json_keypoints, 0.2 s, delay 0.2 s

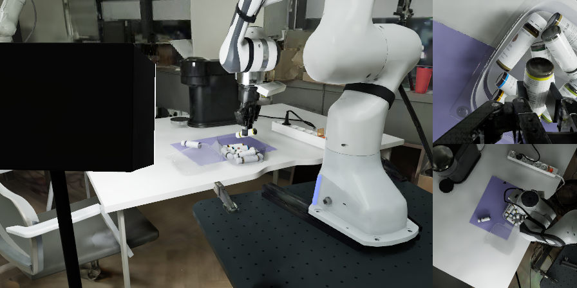R 504 4 92, 3 1 -100, -55 83 -1, 23. Camera -562 512 444, 89 -33 -32, -35 -94 0
{"arm": {"points": [500.6, 2.6, 211.5, 516.0, -14.1, 91.7, 491.9, 22.1, 91.5]}}

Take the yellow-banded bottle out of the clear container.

{"arm": {"points": [578.6, -1.2, 238.2, 596.5, 17.3, 120.5, 579.4, 28.1, 121.4]}}
